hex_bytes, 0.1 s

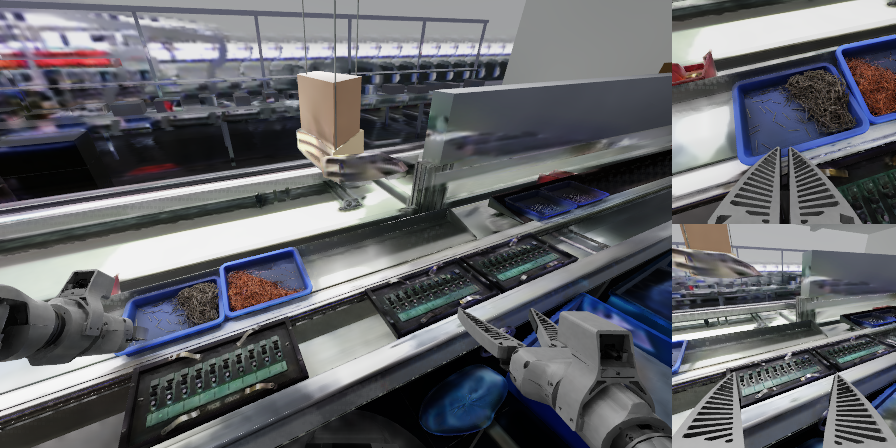R 291 409 327, 1 36 93, 100 1 -1, 119. L -426 513 362, -11 83 54, 99 4 14, 9. Base. Camera 595, 0 54 84, 100 1 0

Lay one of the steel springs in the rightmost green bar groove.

80080080080080080001F89182E8378227AC896EA8800800800
